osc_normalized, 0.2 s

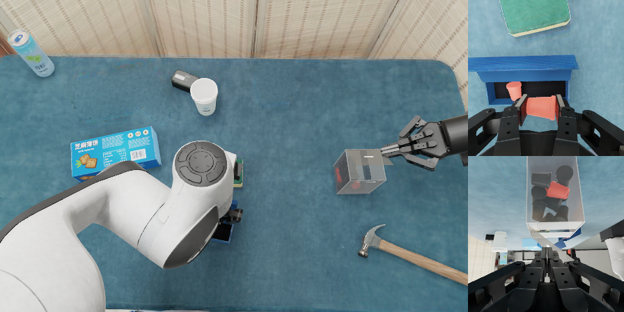R 559 -360 161, -10 87 -49, -99 -10 3, 1. L 407 31 115, 0 2 -100, -21 -98 -2, 33. Camera 245 -27 865, 38 2 -93, 4 -100 0

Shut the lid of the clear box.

[-0.033, -0.004, -0.084, -0.002, 0.004, -0.007, 0.99, -0.004, 0.007, -0.091, -0.003, 0.000, -0.005, 1.00]
